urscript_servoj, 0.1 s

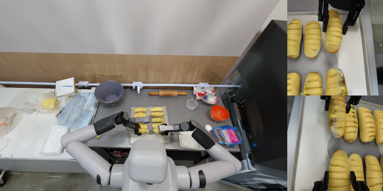R joints 38 69 -34 -130 23 39 61, 331 -95 81, 21 59 -78, 96 5 29, 40. L joints -94 59 89 -124 -55 58 -45, 322 68 75, 4 -43 -90, -100 -7 -1, 45. Camera -60 29 1018, 62 2 -78, 3 -100 0
servoj([0.6707, 1.1964, -0.5945, -2.2745, 0.3993, 0.6882, 1.0667]) # right
rq_move(110) # right
servoj([-1.6410, 1.0282, 1.5531, -2.1642, -0.9583, 1.0198, -0.7816]) # left
rq_move(94) # left

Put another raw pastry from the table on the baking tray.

servoj([0.6004, 1.2033, -0.6288, -2.2657, 0.3717, 0.6399, 1.0106]) # right
rq_move(130) # right
servoj([-1.5831, 1.0306, 1.5867, -2.1653, -0.9355, 0.9845, -0.7331]) # left
rq_move(113) # left
